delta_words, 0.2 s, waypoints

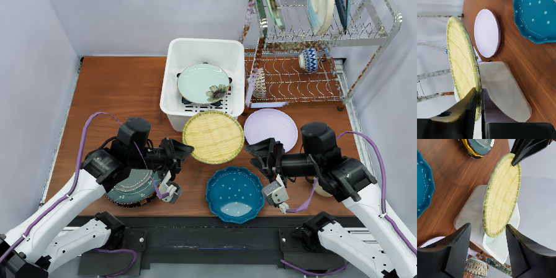R 119 706 331, -88 45 14, -39 -86 32, 47. L -49 731 357, 86 49 14, -42 85 -32, 7. Camera 971, 1 88 48, 100 -1 0

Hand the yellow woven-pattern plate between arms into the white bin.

R left 16 down 15 away 14 tipnear 3 tipleft 1 open 1 L right 0 close 7
